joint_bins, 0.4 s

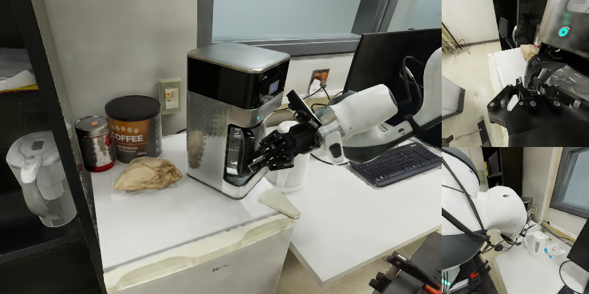R joints 112 -58 -125 -117 -144 203 -123, 545 95 265, 46 71 -53, 84 -54 1, 37. Camera 159 506 659, 66 -53 -54, -59 -81 7

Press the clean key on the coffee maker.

72 124 153 96 129 108 126 107
